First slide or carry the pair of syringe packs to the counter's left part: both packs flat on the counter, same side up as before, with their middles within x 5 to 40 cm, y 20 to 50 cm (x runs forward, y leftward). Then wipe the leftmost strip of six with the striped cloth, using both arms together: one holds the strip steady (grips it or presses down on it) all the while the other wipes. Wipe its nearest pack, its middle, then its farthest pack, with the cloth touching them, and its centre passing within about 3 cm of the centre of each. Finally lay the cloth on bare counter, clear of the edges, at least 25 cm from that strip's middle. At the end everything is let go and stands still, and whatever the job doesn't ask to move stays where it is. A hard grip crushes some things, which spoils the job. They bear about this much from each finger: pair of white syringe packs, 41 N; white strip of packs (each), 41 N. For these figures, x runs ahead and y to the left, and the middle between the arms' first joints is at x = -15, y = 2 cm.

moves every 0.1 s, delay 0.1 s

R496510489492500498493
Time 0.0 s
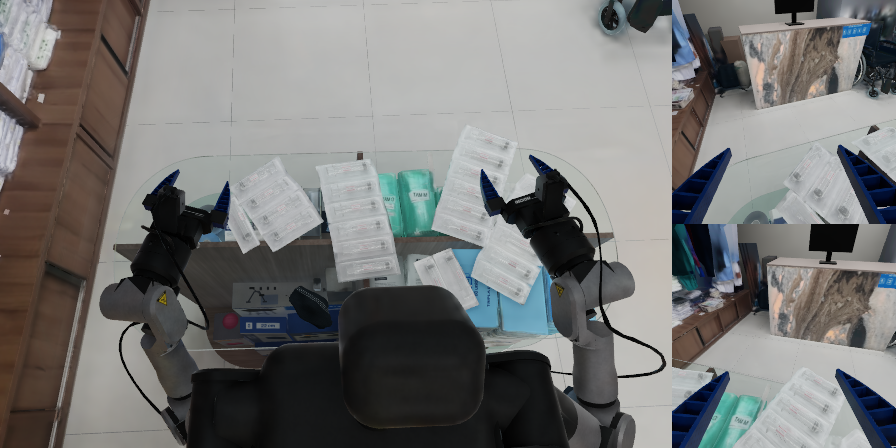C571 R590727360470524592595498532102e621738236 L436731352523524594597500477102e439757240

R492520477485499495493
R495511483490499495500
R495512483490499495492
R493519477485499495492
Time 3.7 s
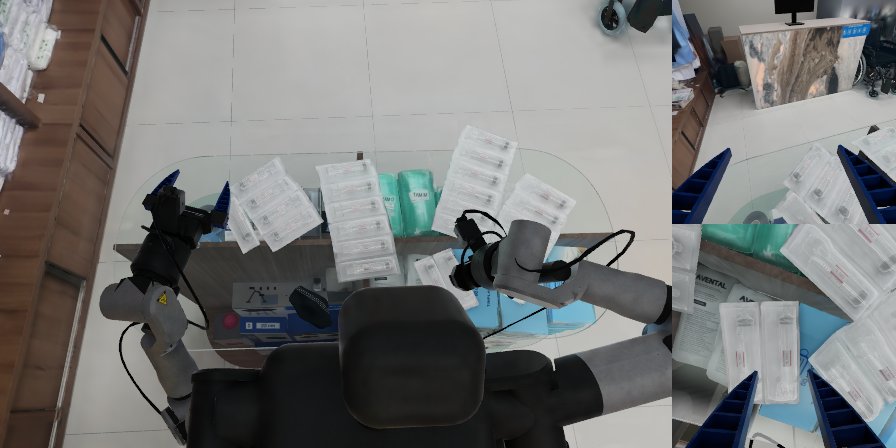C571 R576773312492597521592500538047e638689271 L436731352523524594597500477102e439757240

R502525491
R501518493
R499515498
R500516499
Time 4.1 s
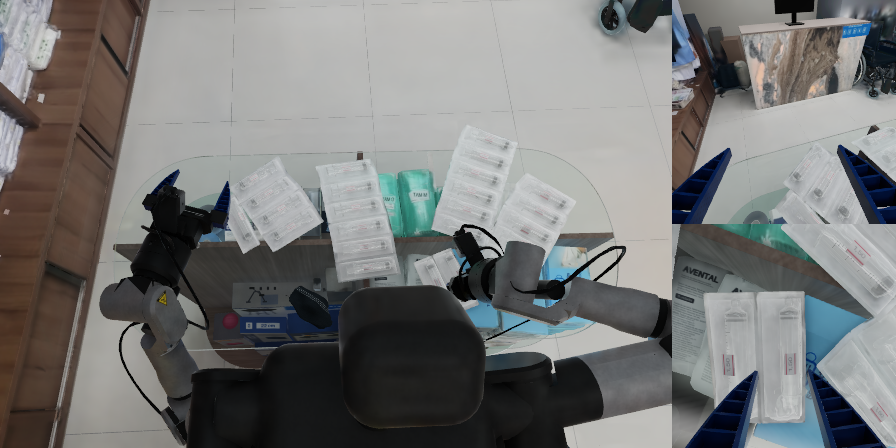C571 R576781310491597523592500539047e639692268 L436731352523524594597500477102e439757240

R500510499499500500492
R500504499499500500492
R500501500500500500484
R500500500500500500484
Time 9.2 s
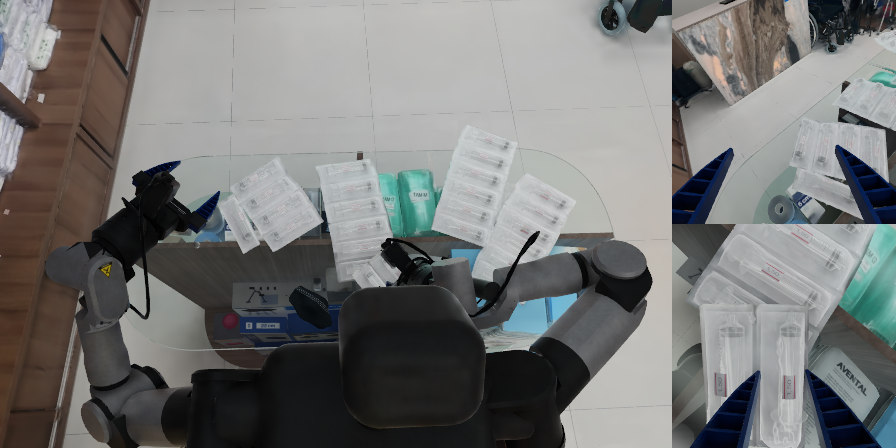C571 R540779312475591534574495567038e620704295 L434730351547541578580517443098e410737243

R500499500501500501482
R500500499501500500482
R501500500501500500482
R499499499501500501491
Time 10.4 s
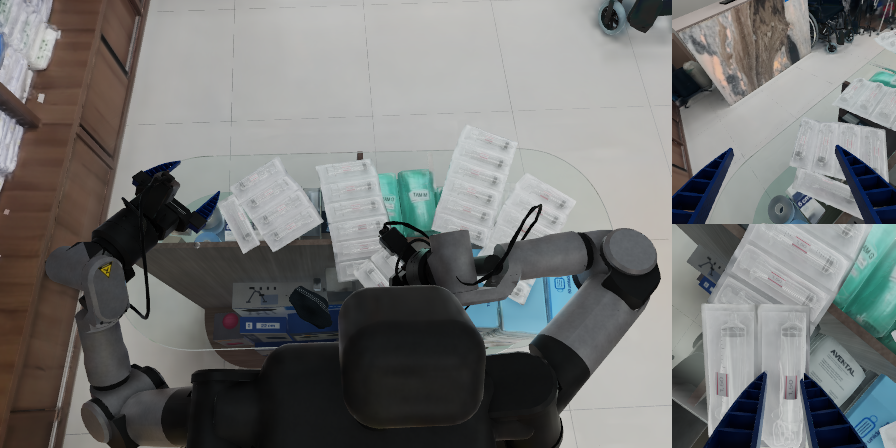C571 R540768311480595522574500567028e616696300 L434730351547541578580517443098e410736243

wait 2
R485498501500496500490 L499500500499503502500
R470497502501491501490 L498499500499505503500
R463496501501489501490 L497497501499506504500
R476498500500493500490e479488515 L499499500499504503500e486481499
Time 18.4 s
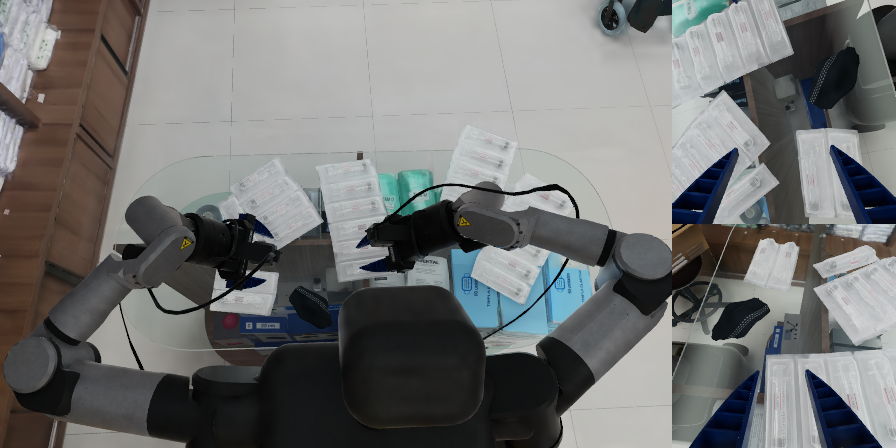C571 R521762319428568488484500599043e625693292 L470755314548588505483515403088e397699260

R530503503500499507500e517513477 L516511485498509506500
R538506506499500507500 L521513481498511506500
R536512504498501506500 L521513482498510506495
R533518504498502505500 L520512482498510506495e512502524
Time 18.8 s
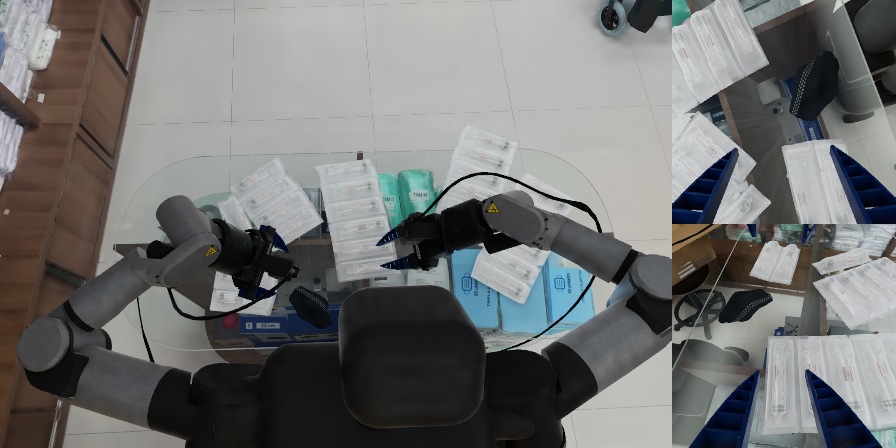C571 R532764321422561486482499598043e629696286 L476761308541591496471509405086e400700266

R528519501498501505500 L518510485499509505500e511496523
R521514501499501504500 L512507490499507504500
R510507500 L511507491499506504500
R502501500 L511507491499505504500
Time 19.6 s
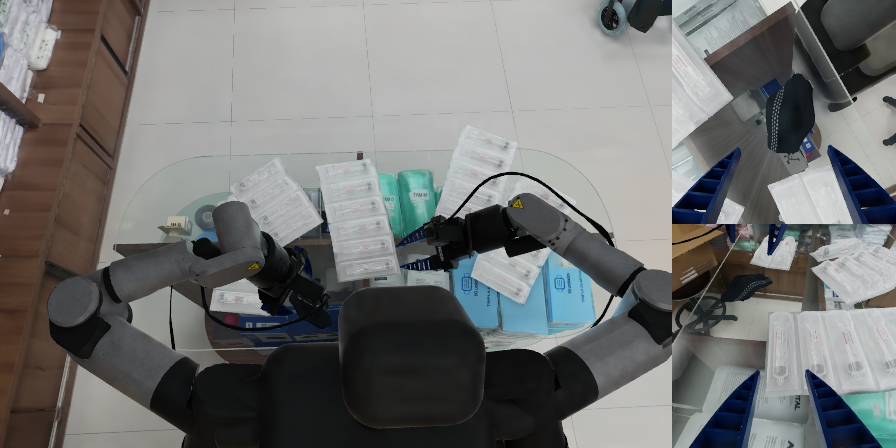C571 R541770322418556486483500599043e632700282 L486767299530594487455502411084e407700279

L505503497500502502500
L505502497500503501500e505489508
L505502497500502501500e505485508
L502502498500502502500
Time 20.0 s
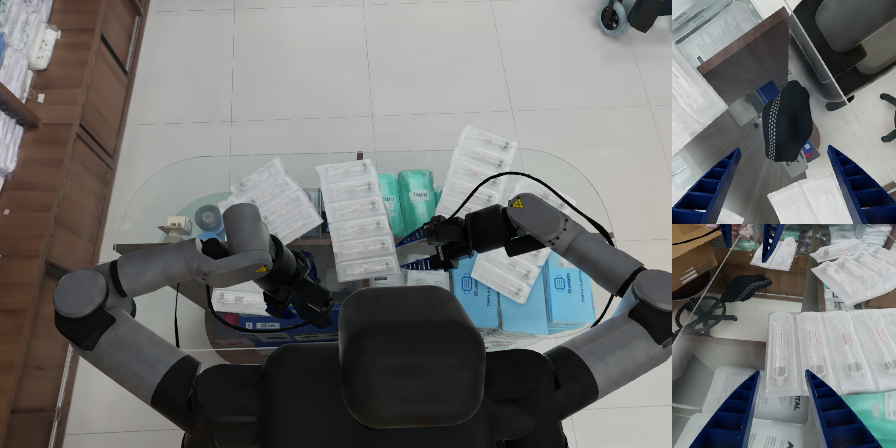C571 R541769322418556486483500599043e632700282 L488768297528595485452500412084e408698282

L502501499
hold
hold
hold
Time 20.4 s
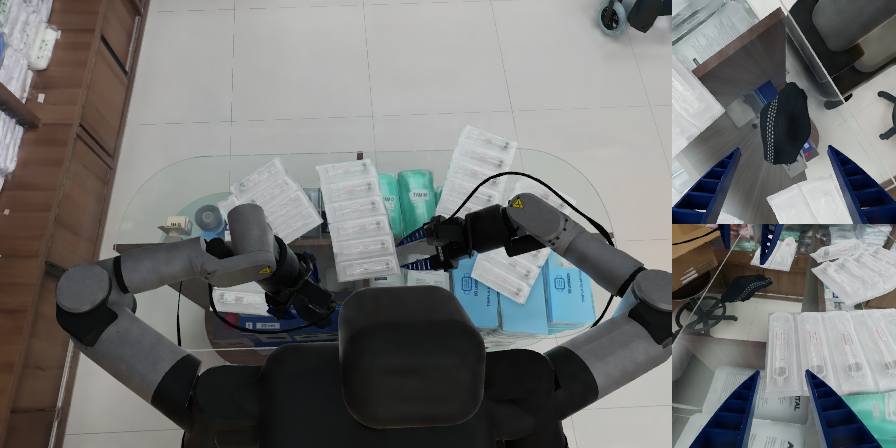C571 R541769322418556486483500599043e632700282 L488768297527595484451500413084e409699283

L504514498501498500500
L508528494500496500500
L509534487498497500500
L506520492
L504511495
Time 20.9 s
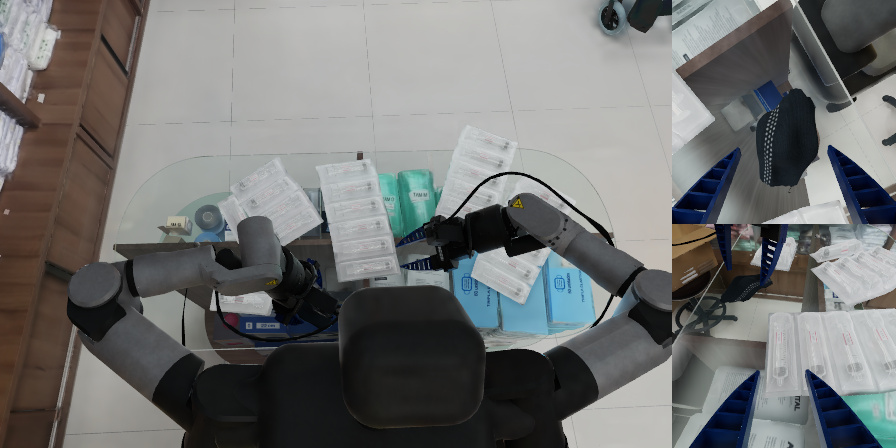C571 R541769322418556486483500599043e632700282 L491779295528595486455500411084e411703284

L504511498e503500504
L504514497e504501504
L503514498
L503508499500500500460
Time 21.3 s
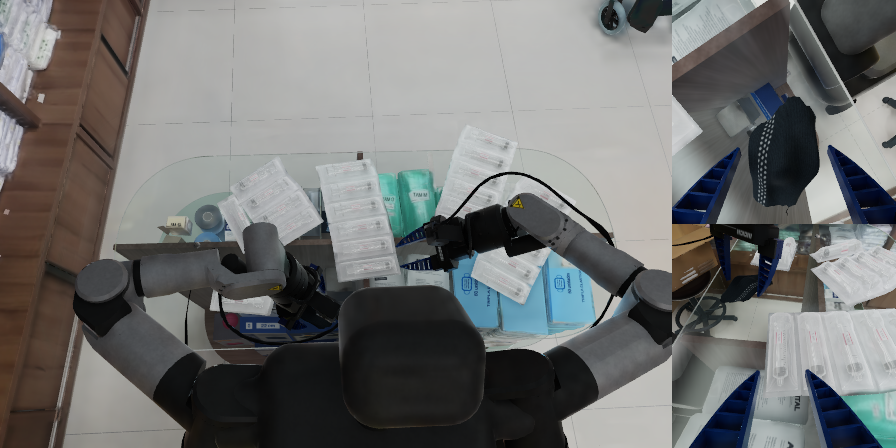C571 R541769322418556486483500599043e632700282 L492784294528595486455500411084e412705285

L501503498500499500460
L501500500500499500460
L500500500500500500460
L500500500500500500460
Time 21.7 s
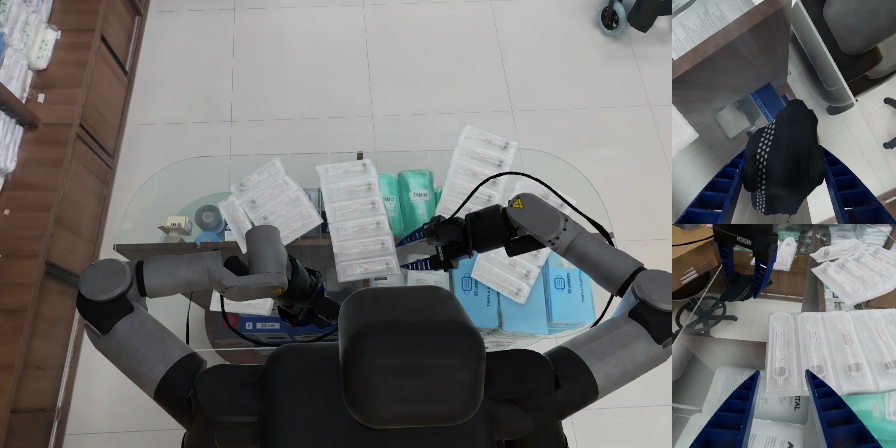C571 R541769322418556486483500599043e632700282 L493784294528595486455500411065e412705285

L500500500500500500460
L500485500
L500470500
L506454503500493498490
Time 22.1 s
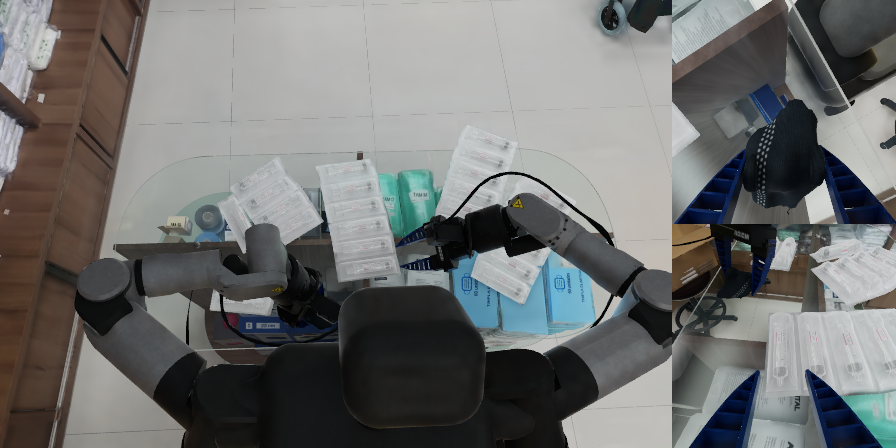C571 R541769322418556486483500599043e632700282 L493779294528595485455499411065e412702285

L511445503499485496490
L507466503501491497490
L501490503
hold
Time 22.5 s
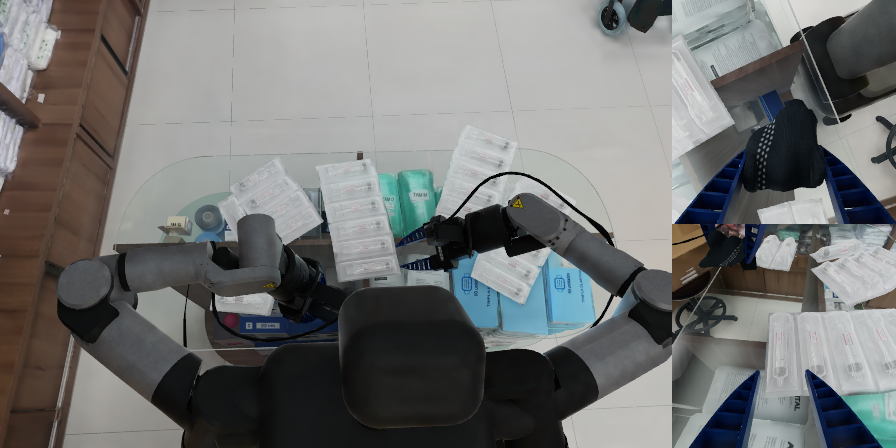C571 R541769322418556486483500599043e632700282 L495765294533594488467500406065e410695284

hold
hold
hold
hold
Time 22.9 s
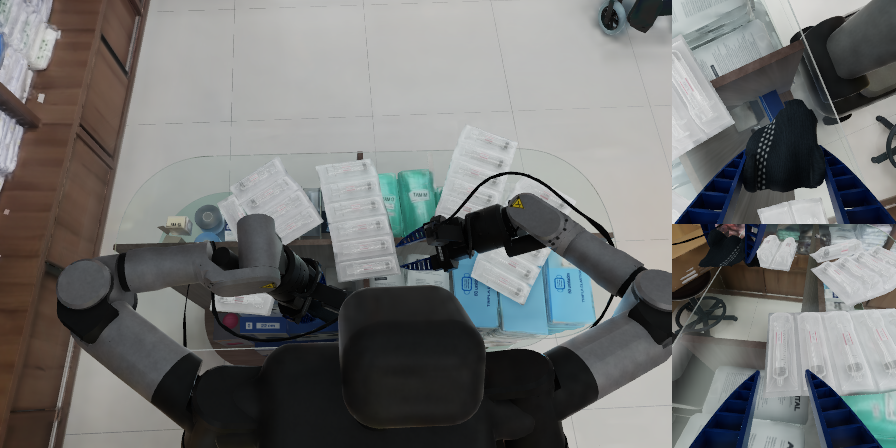C571 R541769322418556486483500599043e631701282 L495765294533594489467500406065e410696284

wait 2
R494508499 L510500507500494496490
R487516497 L520500515500487492490
R485520495 L523500518499485490490
R485520495 L523500517499486489490
R489518497 L523501517499486489490
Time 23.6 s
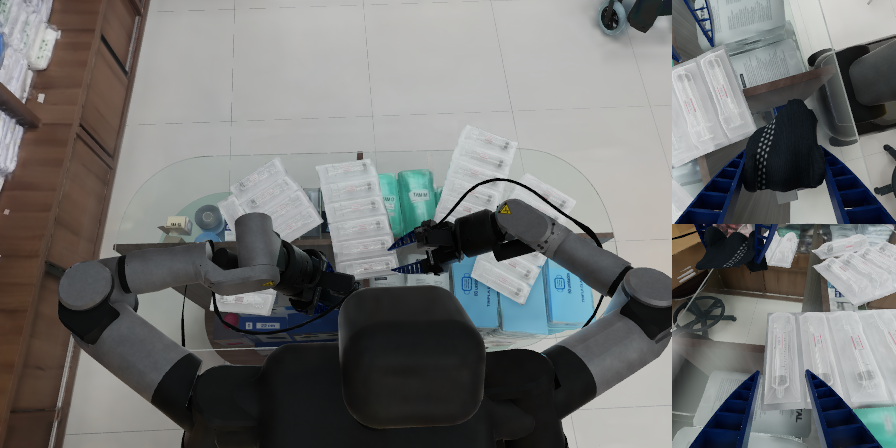C571 R535776320418556486483500599043e629705284 L504764302547588497487504401065e410698284

R494516498 L523501516499486490490
R496516499 L523500516499486490490
R495516499 L523500516499486490490
R497510499 L521501515499487491490
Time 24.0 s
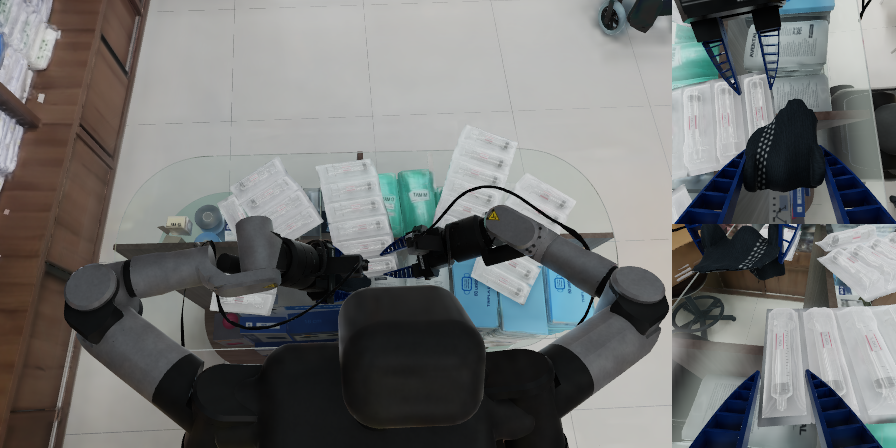C571 R532782320418556486483500599043e627709285 L515764311560579510512504401065e410704283

R500504500 L518501512500490492490
R502502501 L514501510500492493490
R502502500 L508501504499496496490
R501502500500501499490 L506501503499497497490e503512498
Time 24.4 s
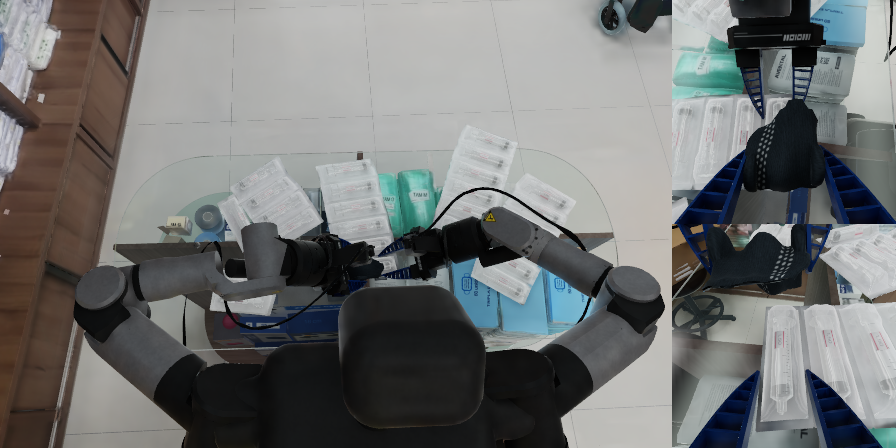C571 R532783320418556486483500599043e627710285 L519764314565575516521503402065e412709283

R501502500500501499490 L508500505499495497490e503514498
R501501500500500500481 L507501505499495497490
R501500500500500500481 L506500504500497497490
R500500501500501500481 L506500504500497497490
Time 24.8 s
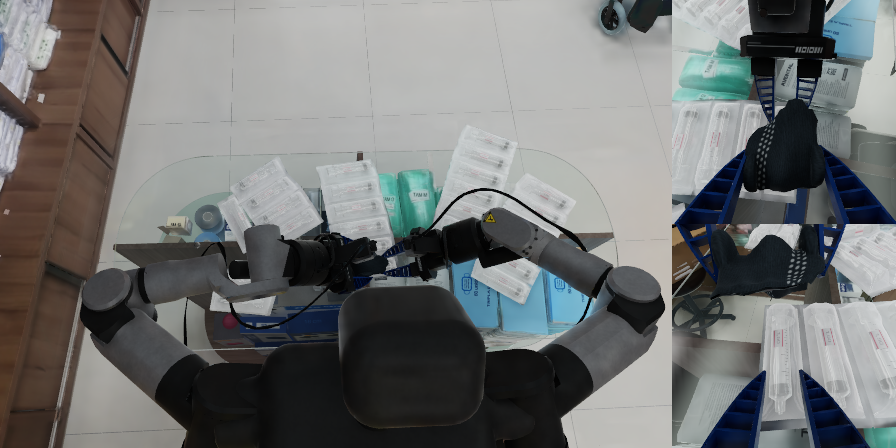C571 R532783319419556486484500599028e627709285 L521764317567572520527501404065e413713283

R500500500500500500483 L506500503500497498490
R500500500500500500490 L506501503499497498490
R500500501500500500490 L505501502499497498490
R500500501500500500490 L503501502
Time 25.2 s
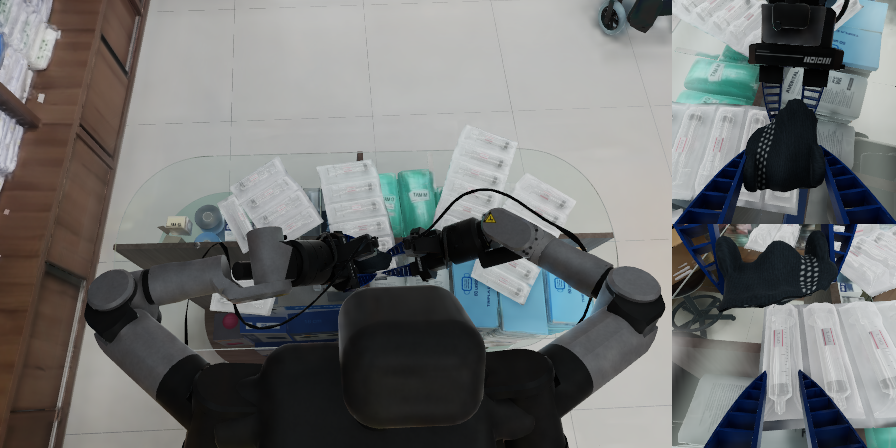C571 R532783319418556486484500599028e627709285 L523764319568570523532500405065e414715283

hold
hold
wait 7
L501510500
L502518500
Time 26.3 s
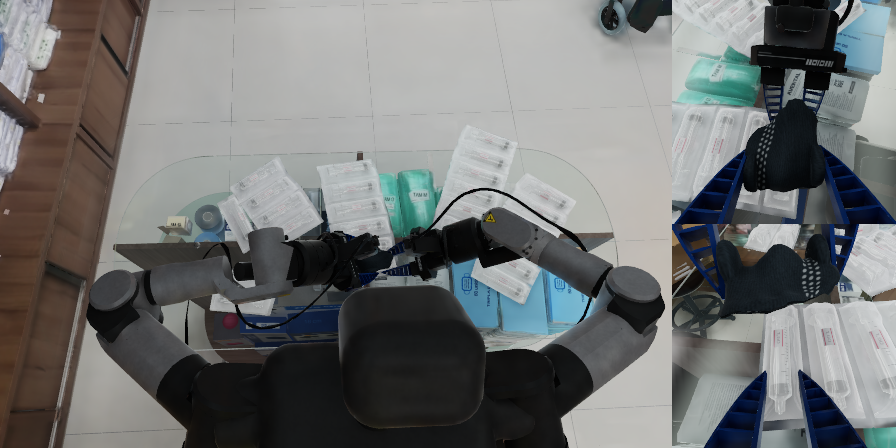C571 R532783320418556486484500599028e627710285 L524766319568569523532500405065e414717283

L502515498
L504511499
L506511501
L505512500
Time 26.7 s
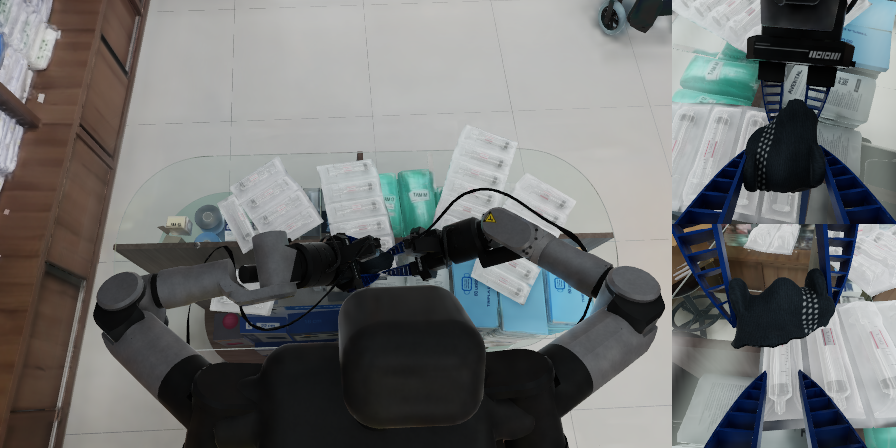C571 R532783320418556486484500599028e627710285 L527770320569569523532500405061e416720282

L501510498
L501507499500501500460
L503505500500501500463
L503507500500500500471
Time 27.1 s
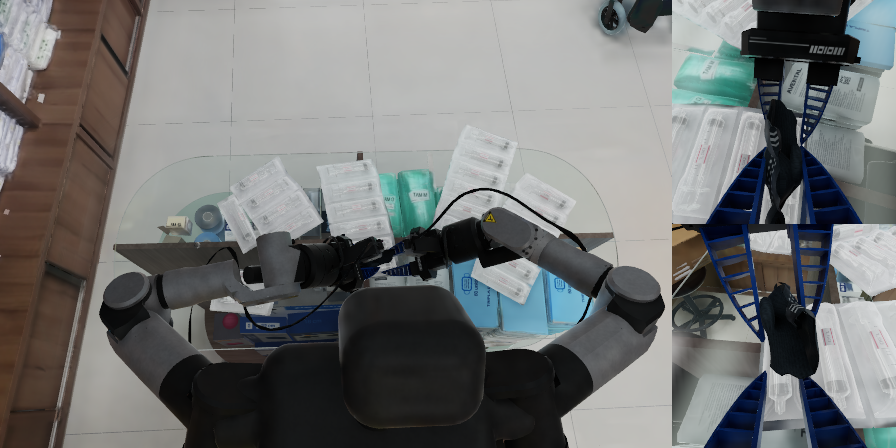C571 R532783320418556486484500599028e627710285 L527773320569569523532500405030e417722283

L504506500500500500471
L503506500499500500471
L503506499
L502504499
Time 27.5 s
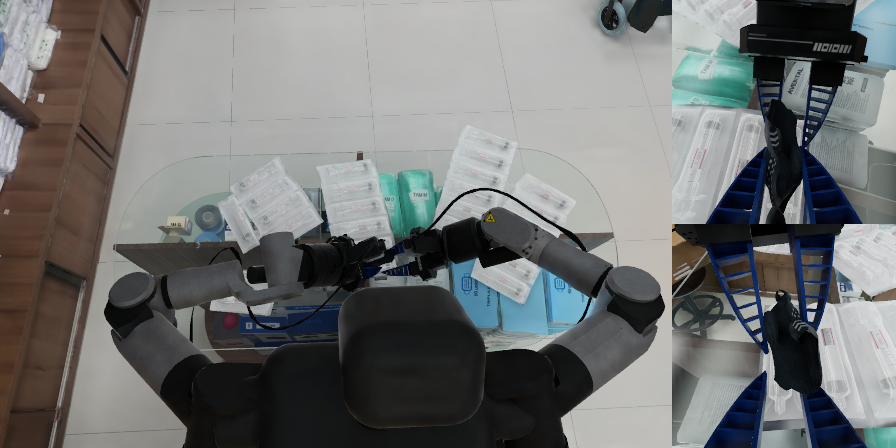C571 R532783320418556486484500599028e627710285 L529775320569569523532500405030e418723283

L501502498
L500501498
L500501498
L500501498
L500501498
L500501498
L500501498
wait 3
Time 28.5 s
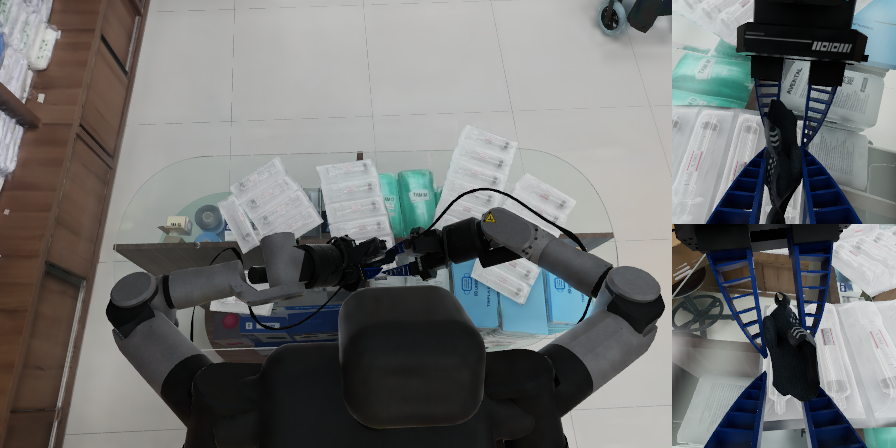C571 R532783320418556486484500599028e627710285 L529775320569568523531500405030e418724282

hold
L499503500501500498507
L499505500502500495500
L496505509501498496500
L494504519500497498500
L492502531501496499500
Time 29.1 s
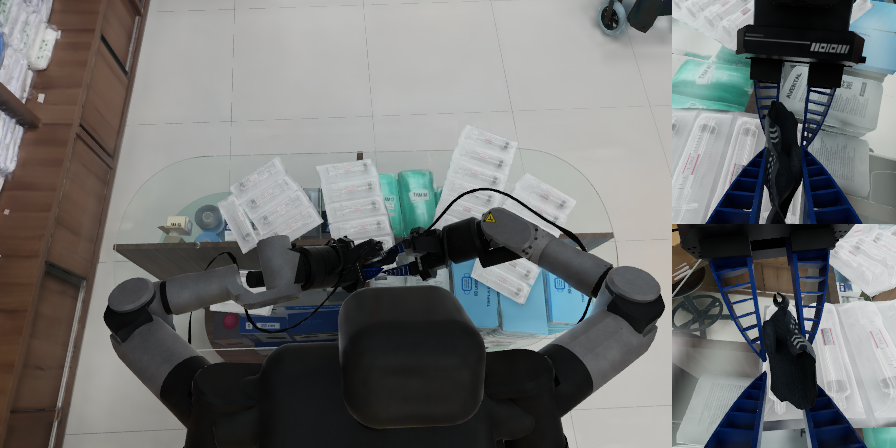C571 R532783320418556487484500599028e627710285 L529776323573564524532499405030e418724281

L489501540502495500500
L491501528502496500500
L494498527501496499500
L493498536502495499500
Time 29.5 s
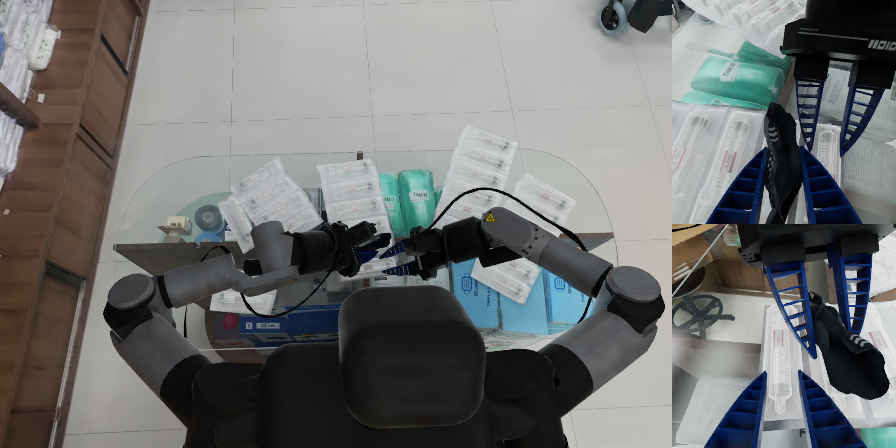C571 R532782322418556488485499599028e627710285 L527776333573563527537498407030e418723283

R500501496 L493498531503496500500e504502503
R501503490 L490500534503496500500e504503502
R501503493 L490501537501495499500
R501500503 L496497525501496499500
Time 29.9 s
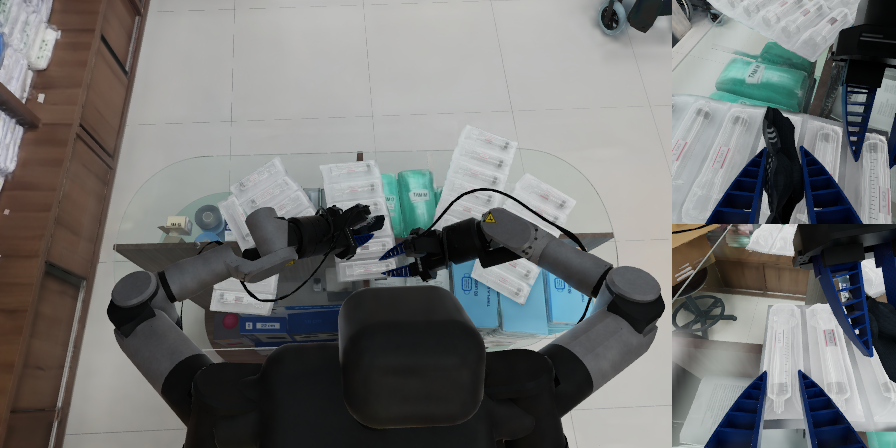C571 R532783320418556486484500599028e627710285 L524777344572562531541499409030e420723284

R500500500 L495496528502496499500
L493498536502496498500
L495498526502497499500
L495497525501496499500
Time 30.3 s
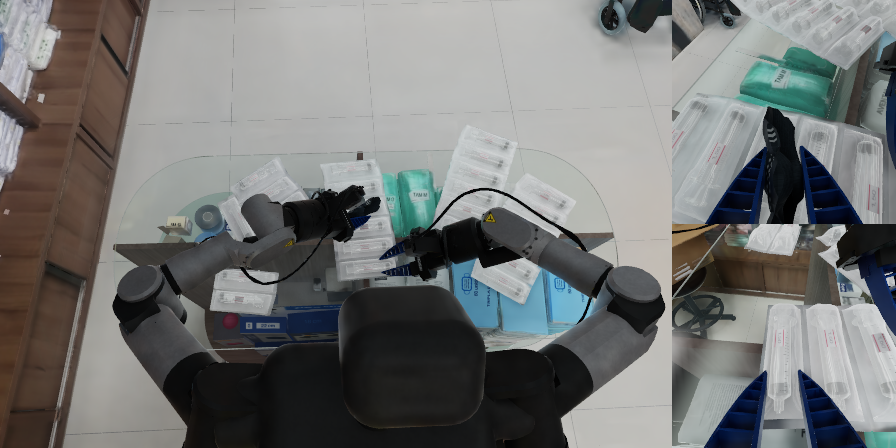C571 R532783319418556486483501599028e627709285 L521777354571560536545500411030e423723287

L496496533501496498500
L496496526502497498500
L493497528502496499500e508505503
L494498533501495498500
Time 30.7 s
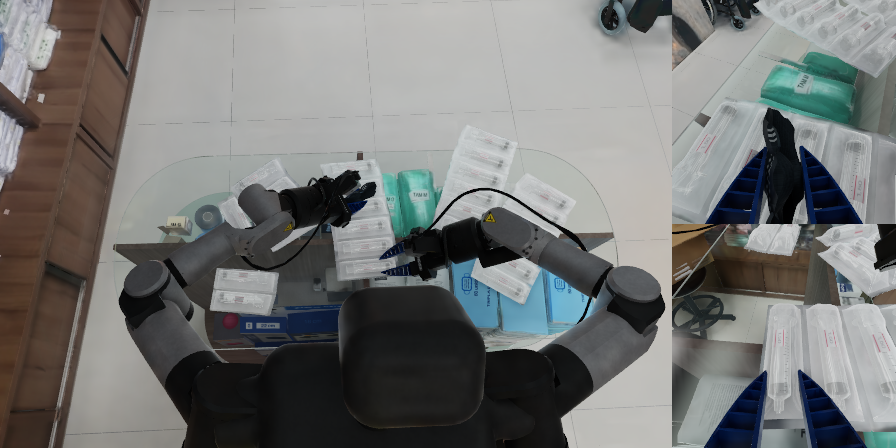C571 R532783320418556486484500599028e627709285 L520777364571559539548500412030e426723289

L495497525501496498500
L496497525501497499500
L496496534502496498500
L495496526502496499500
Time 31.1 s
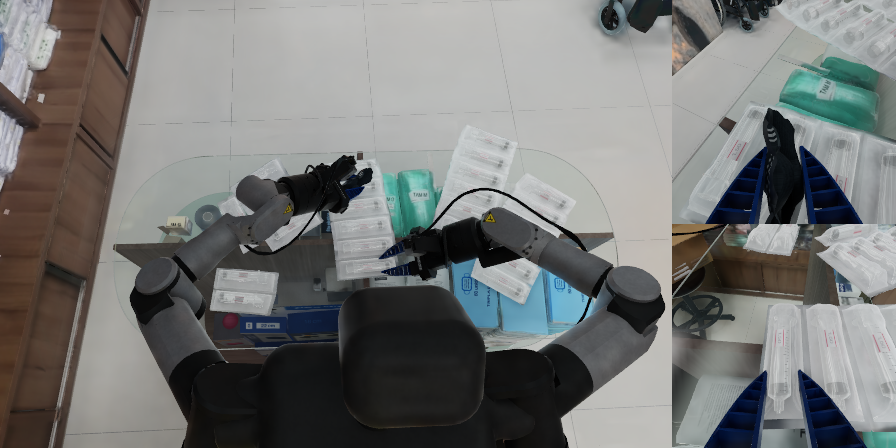C571 R532783320418556487484500599028e627709285 L518777375570557543552500415030e431725292

L494497525501496499500
L495497533501496498500
L495497525501496498500
L497496520501497499500
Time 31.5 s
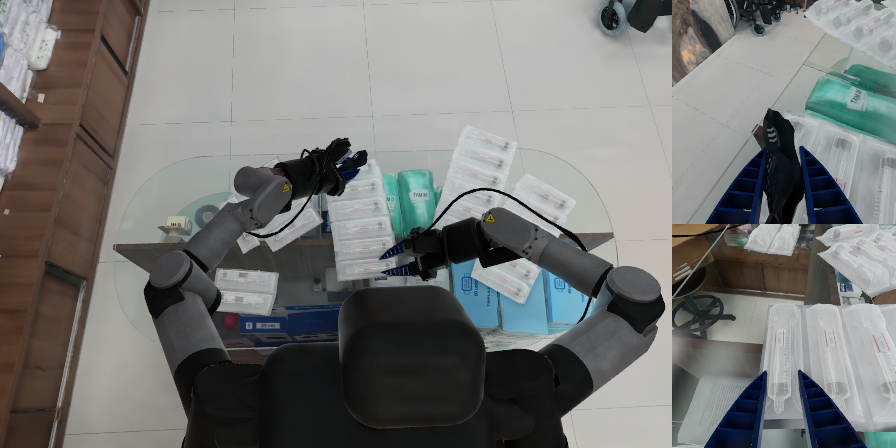C571 R532783320418556486484500599028e627709285 L516777384569555547556499417030e436725295

L496497524501498499500
L490475516
L487454503
L490465502
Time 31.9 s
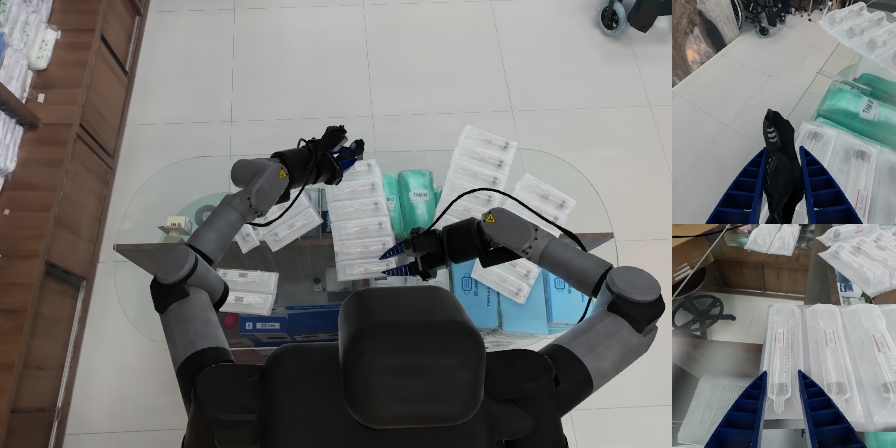C571 R532783319418556486484500599028e627709285 L512767389569555548558499418030e437723297

L497489502
hold
L499498502
L499498502
L499498502
L499498502
L499498501
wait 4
R500500500500500500519 L486498496499499502504
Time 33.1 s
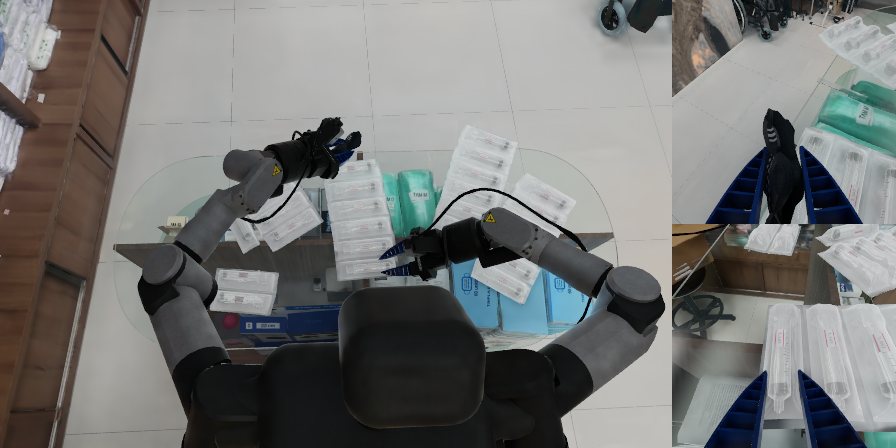C571 R532783320418556486484500599028e627709285 L511765389569554548558500418030e433719296

R500500500500500500519 L471496492498499504500
R500500500500500500513 L468497491497499505500
L469499490497499504500
L468501489497499504500
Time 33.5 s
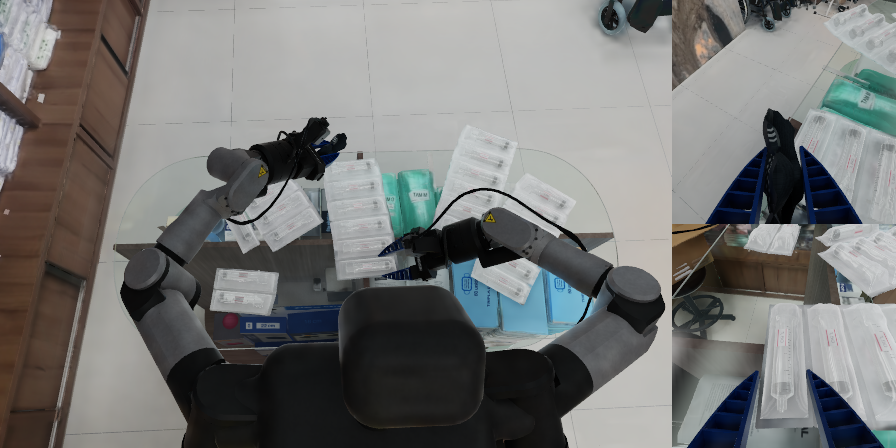C571 R532783320418556486484500599046e627709285 L498763385564560547559500419030e425716293

L465504489496499504500
L478502493498500502500
R506490501 L478501493498499502500
R511479502 L471502489497499504500
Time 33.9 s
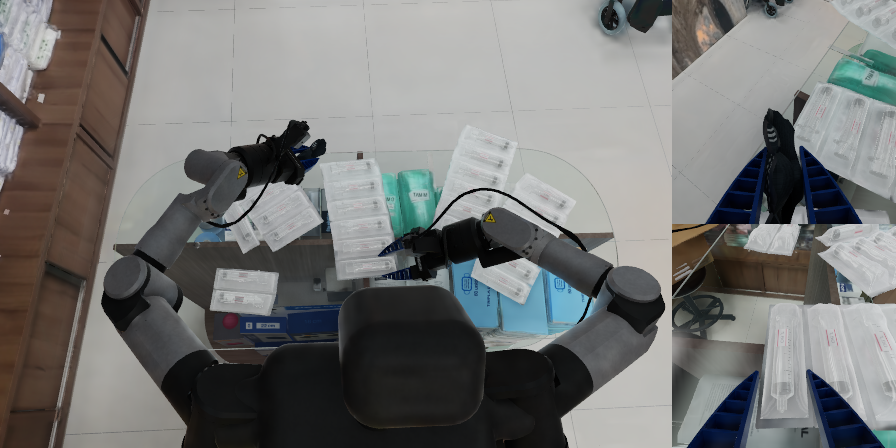C571 R533782319418556486484501599046e628708285 L489764382562564546560500420030e419714289

R513473504 L464502489496499504500
R508482502 L478502493497500502500e492501492
R512481503 L478502493498499503500e492502492
R518475503 L472502490497499504500
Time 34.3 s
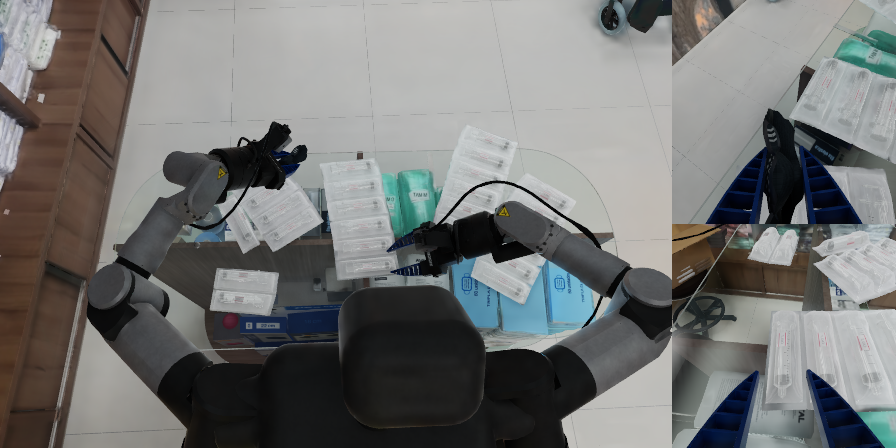C571 R537773320418556486484501599046e631702283 L477764378558569544561500420030e415711285

R522471505 L465502489497499504500
R514481503 L478501493
R514481504 L478502493498499502500
R518475503 L471502490497499504500
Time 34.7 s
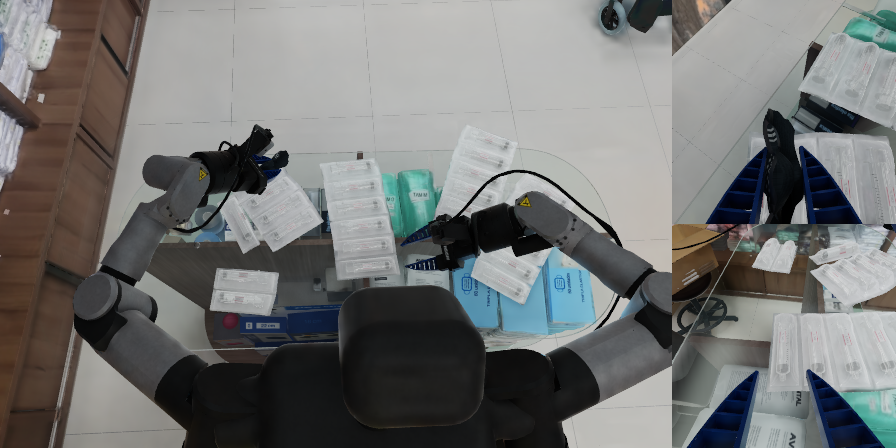C571 R544764321418556485483501599046e634696280 L466765374554573542562500421030e411709282

R523471506 L464502489496499505500
R515481504 L478501492497500502500
R506493503 L477501494498499502500
R500498501e501504498 L470502490497499504500
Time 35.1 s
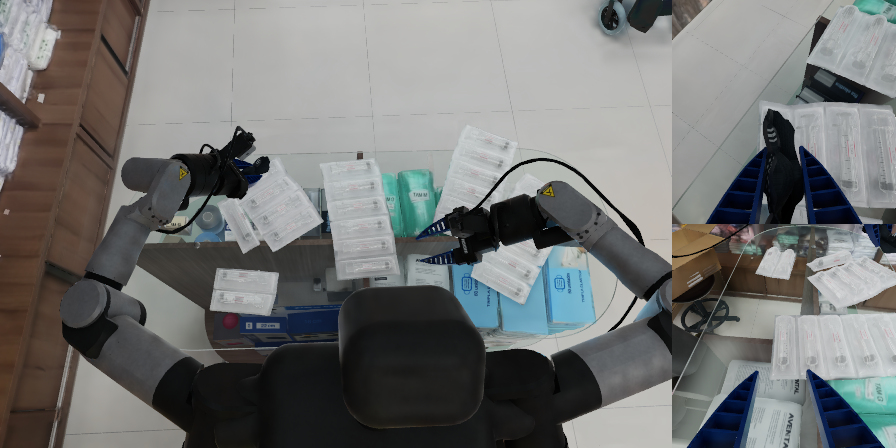C571 R550757322419556486484501599046e635691277 L455765370550577540562500422030e407707278

R500498501 L464502489496498504500
L478502493498499502500
L477502493498499503500
L471502490497499504500
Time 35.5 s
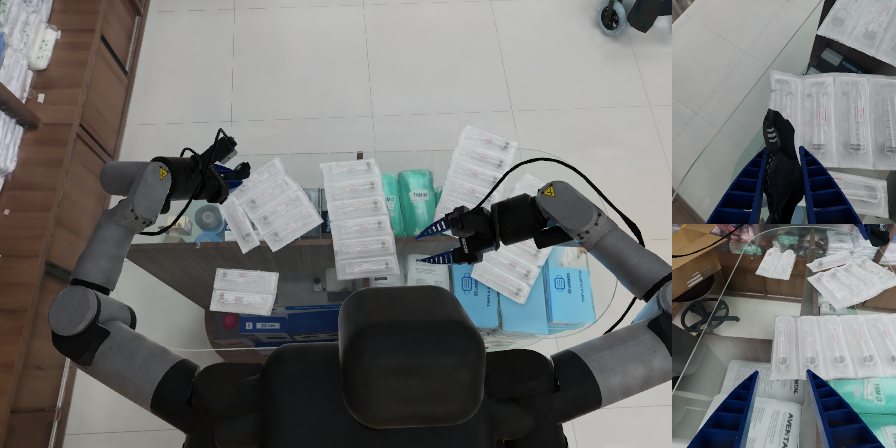C571 R550756322419556486484500599046e635692277 L444766366546581537563500423030e405704276

L464501490497499504500e495499493
L477501493498499502500e498503496
L478502494498498502500
L471503490496499503500
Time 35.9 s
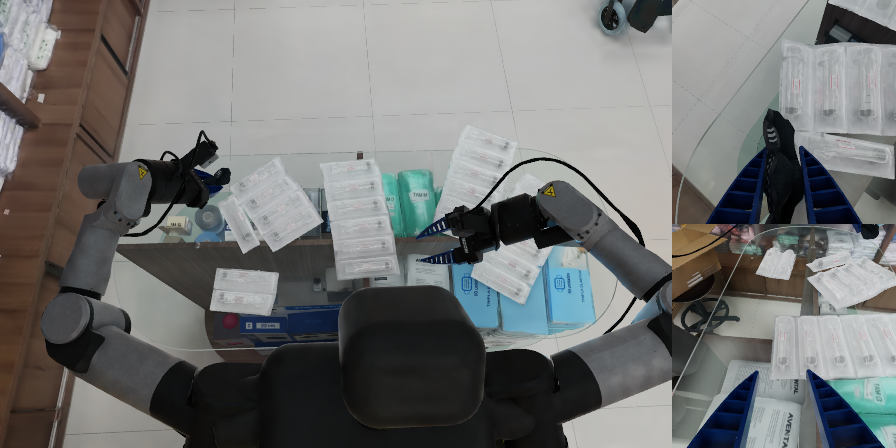C571 R550756322419556486484500599046e635692277 L432766363542584535564500423030e404703273

L464502489496499504500
L478500494498499502500
L479503494498499502500
L472507491498500503500
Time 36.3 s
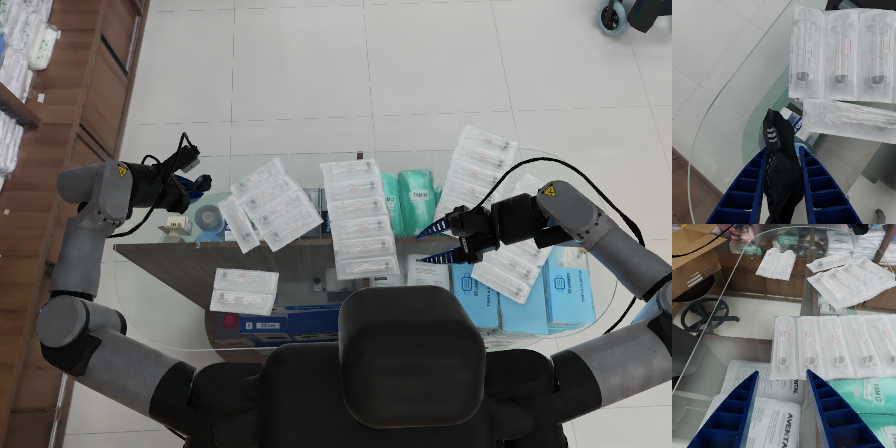C571 R550756322418556486484500599046e635692277 L421767359537587532565500424030e403702272

L469508490498499503500
L477516492
L485521494
L490521495
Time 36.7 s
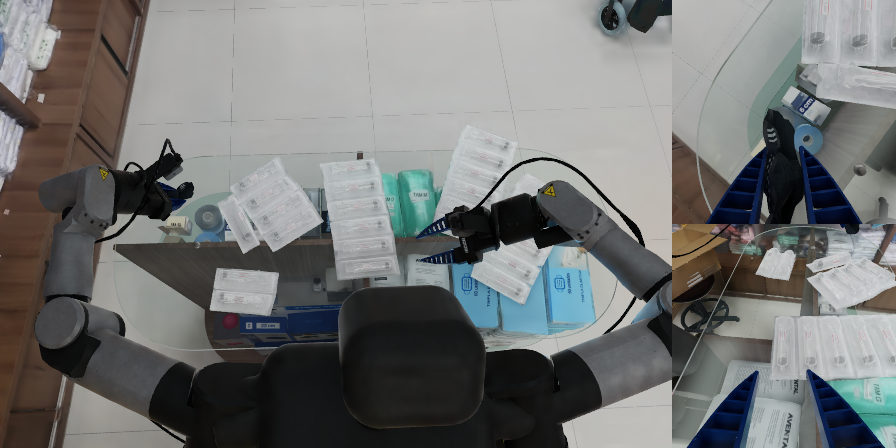C571 R550756322418556486484500599046e635692277 L411772356534589531566501425030e403703272

L492516496
L494513497499499500500
L496511498
L497508498
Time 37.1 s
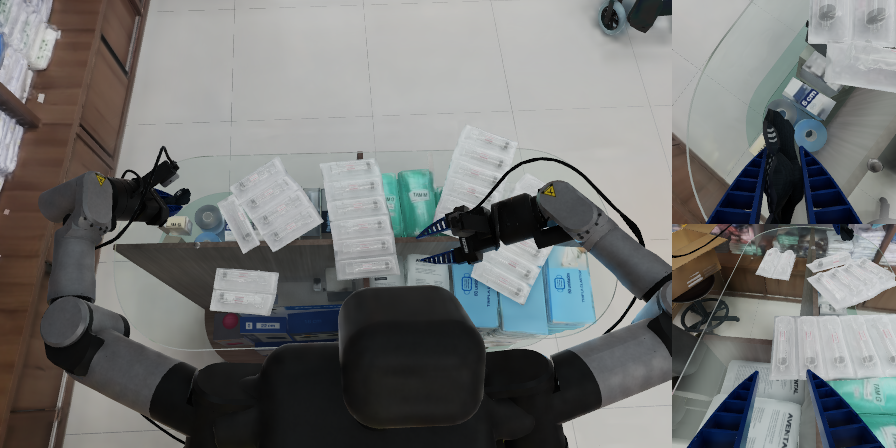C571 R550756322418556486484500599046e635692277 L408777355534589531566500425030e403705272

L499508498
L500508499
L500509498
L500508499
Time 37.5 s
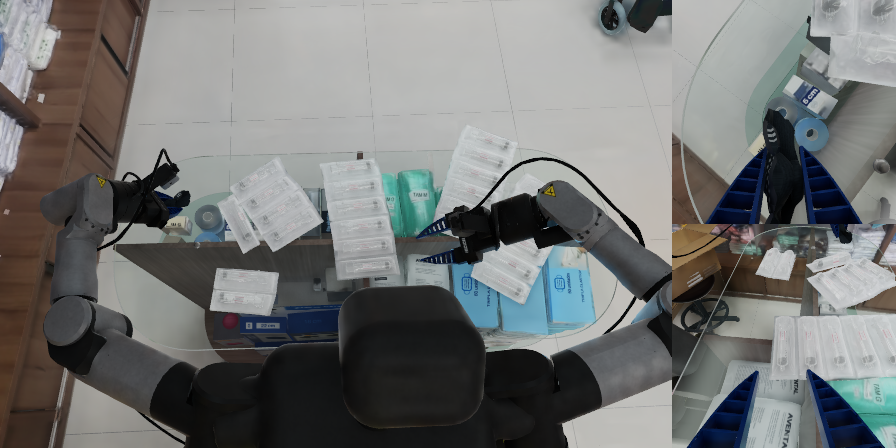C571 R550756322418556486484500599046e635692277 L407780355534589531566500425030e404706272

L500509499
L501507499
L501504499499501500540
L501502499499501500540
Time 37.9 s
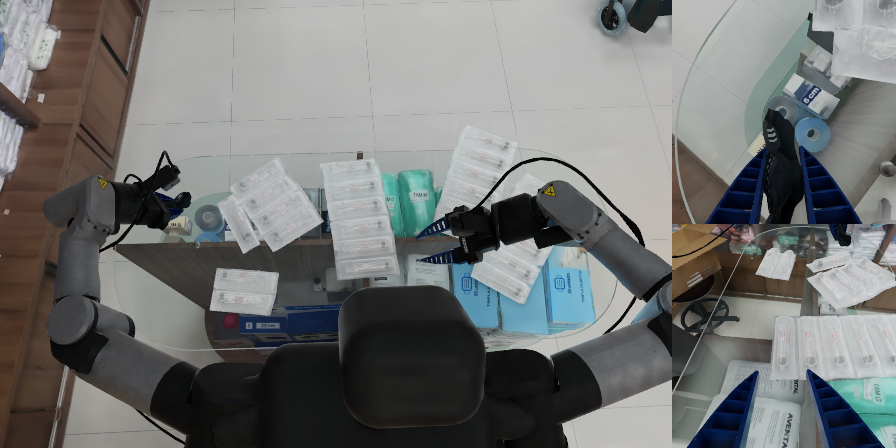C571 R550756322418556486484500599046e635692277 L407782355534589530566500425042e404707273

L501501499500500500540e499496500
L501501499500500500523e498496499
L499500499500500500510
L500500500
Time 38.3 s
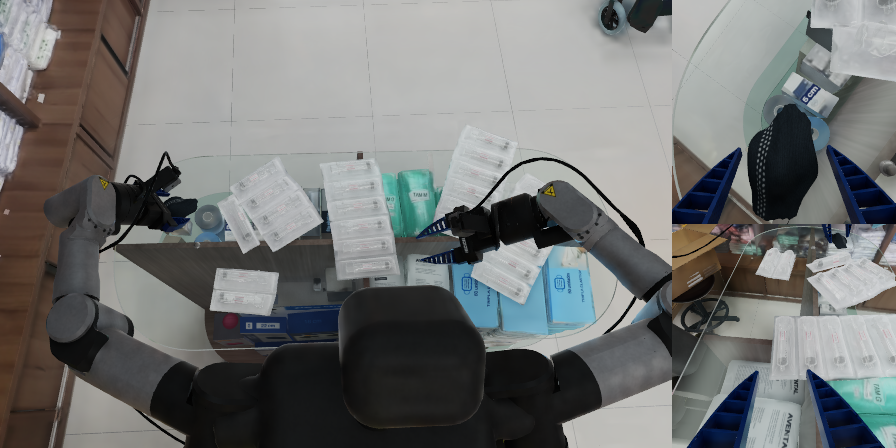C571 R550756322418556486484500599046e635692277 L407782355534589530566500425084e404707273

hold
hold
hold
hold
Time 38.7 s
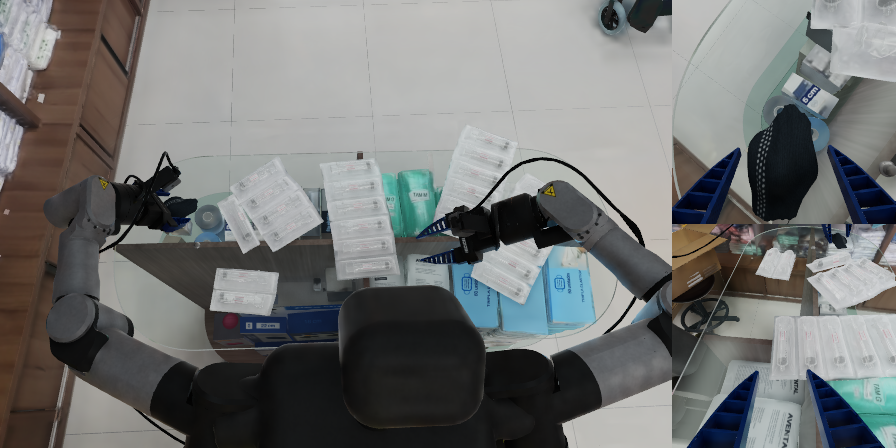C571 R550756322418556486484500599046e635692277 L407782355535589530566500425084e404706273

hold
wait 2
L492479493
L484457486
L478447485
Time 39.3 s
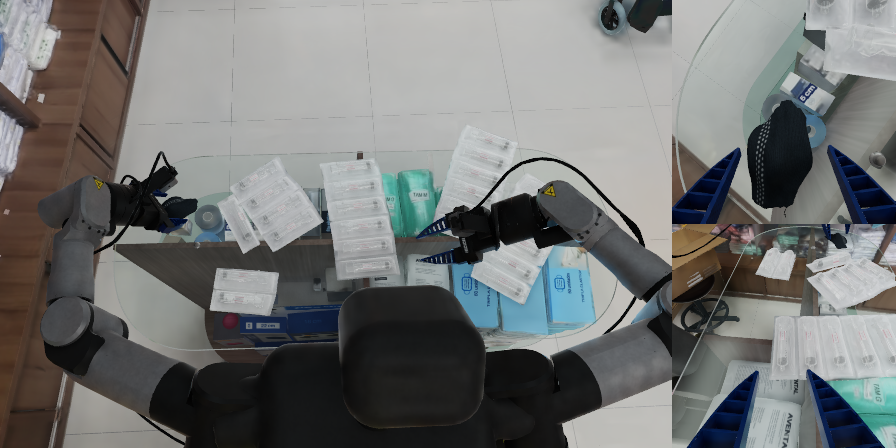C571 R550756322418556486484500599046e635692277 L404773352535589530566500425084e402702270

L480450484
L488471491
L496491499
hold
